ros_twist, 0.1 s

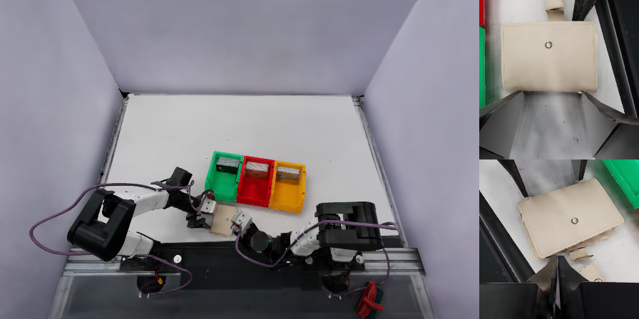R 95 26 22, 53 73 -43, 82 -57 3, 0. L 147 115 26, -16 -80 -58, -98 21 -1, 67. Camera -169 17 957, 52 -1 -86, 0 -100 1

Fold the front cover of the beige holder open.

right_twist: {linear: {x: 0.001, y: 0.002, z: 0.026}, angular: {x: -0.04, y: 0.01, z: 0.00}}
right_gripper: {position: 0.000}
left_twist: {linear: {x: -0.001, y: -0.001, z: 0.003}, angular: {x: 0.00, y: 0.00, z: 0.00}}
left_gripper: {position: 0.066}
